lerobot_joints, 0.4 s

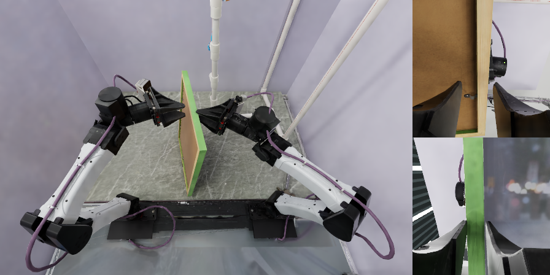R joints 40 65 57 13 -21 101, 224 8 423, 47 87 10, -8 16 -98, 22. L joints -18 63 67 -9 47 -88, 240 73 426, 42 -91 -5, 4 -3 100, 37. Camera -123 6 855, 52 -3 -86, -2 -100 2
{"right_j1.pos": 40.3, "right_j2.pos": 64.5, "right_j3.pos": 57.5, "right_j4.pos": 13.3, "right_j5.pos": -21.0, "right_j6.pos": 100.9, "right_grip.pos": 25, "left_j1.pos": -18.0, "left_j2.pos": 62.8, "left_j3.pos": 67.3, "left_j4.pos": -9.3, "left_j5.pos": 46.9, "left_j6.pos": -88.1, "left_grip.pos": 42}

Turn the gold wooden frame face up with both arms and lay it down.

{"right_j1.pos": 40.4, "right_j2.pos": 64.7, "right_j3.pos": 57.8, "right_j4.pos": 12.6, "right_j5.pos": -22.1, "right_j6.pos": 99.2, "right_grip.pos": 0, "left_j1.pos": -17.7, "left_j2.pos": 63.2, "left_j3.pos": 68.7, "left_j4.pos": -7.5, "left_j5.pos": 44.6, "left_j6.pos": -89.8, "left_grip.pos": 43}
